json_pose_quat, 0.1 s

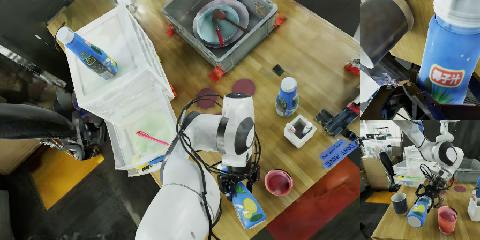R 480 -87 75, -73 4 -69, 43 -75 -50, 67. Camera 467 -203 979, 26 35 -90, 11 -94 -33
{"arm": {"position": [0.480, -0.087, 0.075], "rotation": [0.159, -0.862, -0.316, 0.363], "gripper": 0.067}}

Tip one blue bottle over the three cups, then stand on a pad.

{"arm": {"position": [0.486, -0.093, 0.073], "rotation": [0.149, -0.862, -0.298, 0.382], "gripper": 0.027}}
